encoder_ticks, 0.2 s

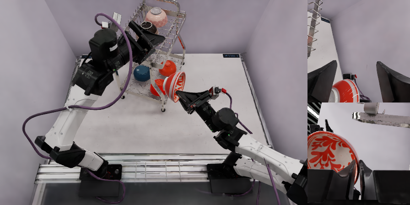R joints 46 47 29 31 10 88, 230 -59 354, 79 57 20, 17 11 -98, 7. L joints -36 84 112 -33 3 -60, 321 32 522, 78 -62 -9, -24 -43 87, 72. Camera -177 25 969, 51 2 -86, 0 -100 -3
2569,2585,2377,2395,2164,3048,7,1644,3004,3323,1667,2084,1360,72

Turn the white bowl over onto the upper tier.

2540,2598,2357,2561,2145,3101,0,1610,2961,3243,1664,2110,1257,73
